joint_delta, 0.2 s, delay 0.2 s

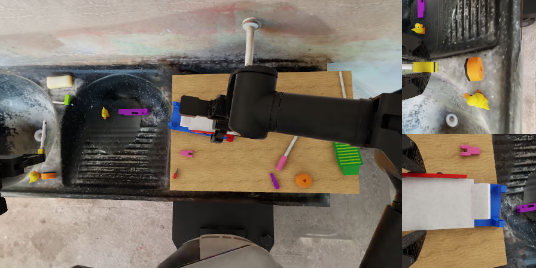R joints 73 -161 -73 -100 -89 60 8, 418 21 100, 7 23 -97, 99 -13 4, 88. L joints 28 137 -47 -96 -55 -2 26, 302 638 78, 25 1 -97, 0 100 1, 17. Camera 281 -5 890, 12 9 -99, 1 -100 -9

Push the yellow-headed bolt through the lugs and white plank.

R608478404568564567508459 L500500500500500500500483
